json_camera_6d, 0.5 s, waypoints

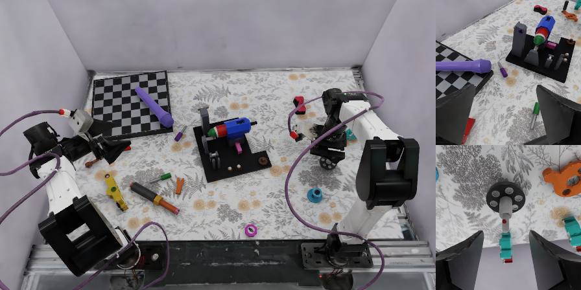R 375 25 990, 2 51 86, 20 -85 50, 57. L -285 -33 874, 75 -53 40, 66 63 -41, 80. Camera 963, -2 -51 -86
{"right": {"position": [0.375, 0.025, 0.990], "rotation": [-0.980, -0.157, 0.120, 0.196, -0.846, 0.496], "gripper": 0.057}, "left": {"position": [-0.285, -0.033, 0.874], "rotation": [0.034, -0.573, -0.819, 0.658, 0.629, -0.413], "gripper": 0.080}}

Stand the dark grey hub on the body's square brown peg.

{"right": {"position": [0.376, 0.040, 1.015], "rotation": [-0.980, -0.160, 0.114, 0.196, -0.840, 0.506], "gripper": 0.044}, "left": {"position": [-0.285, -0.034, 0.874], "rotation": [0.035, -0.572, -0.820, 0.658, 0.630, -0.411], "gripper": 0.080}}
